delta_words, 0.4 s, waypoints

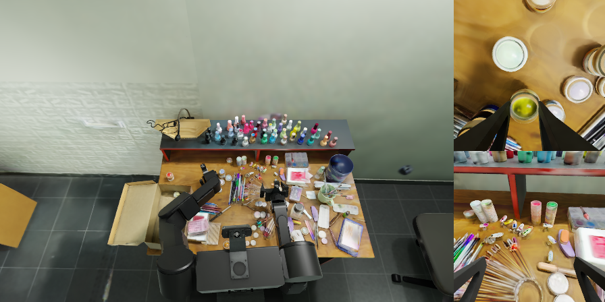R 216 1279 571, -7 37 93, 100 1 7, 99. L -124 1354 598, -8 99 15, 90 1 44, 31. Camera 1403, -2 85 52, 100 2 0

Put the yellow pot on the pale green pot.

L left 33 up 42 away 16 tipaway 2 cw 10 tipleft 1 close 13
